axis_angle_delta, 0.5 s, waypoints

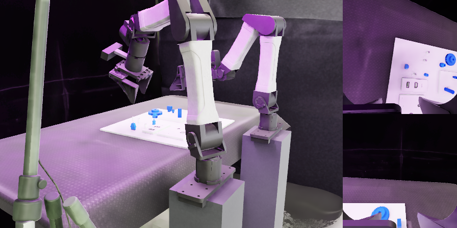R 420 -298 122, 99 -1 -16, -1 -100 2, 73. L 357 58 155, 44 -17 -88, 14 -96 25, 74. Camera -328 951 382, 51 -82 -25, -85 -53 0

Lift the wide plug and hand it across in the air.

right position: -0.8 -0.1 -5.4; rotation: 0.07 1.00 0.03 5.5
left position: -0.4 -3.5 -2.2; rotation: -0.40 0.90 0.18 6.6
